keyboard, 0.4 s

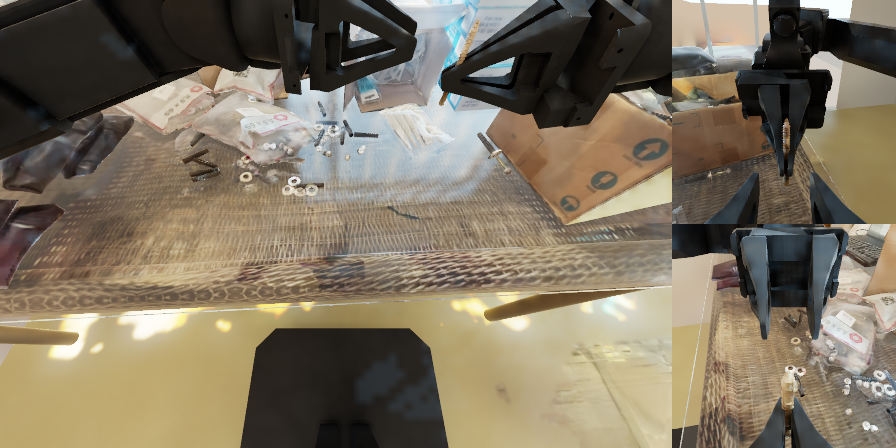R 109 110 218, -94 31 16, 17 1 98, 3. L 55 86 230, 98 4 -19, -19 0 -98, 29. Base. Camera 332, 0 86 50, 100 0 0

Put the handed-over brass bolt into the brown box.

R> d53 w12 k4 e3 l9 x3 L> a25 w5 j1 z2
